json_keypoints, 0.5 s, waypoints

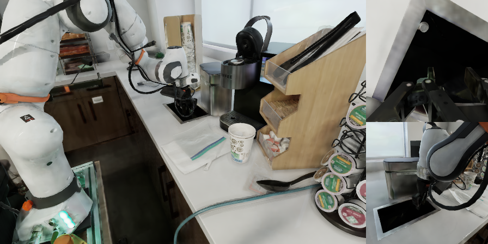R 587 295 15, 15 8 -99, -41 91 1, 46. Camera 201 -553 482, 33 80 -49, 90 -43 -8
{"arm": {"points": [568.7, 285.2, 132.9, 600.8, 264.4, 14.5, 573.4, 324.6, 15.0]}}

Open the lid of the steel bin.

{"arm": {"points": [567.8, 282.6, 134.1, 599.8, 262.6, 15.5, 571.9, 321.9, 16.1]}}
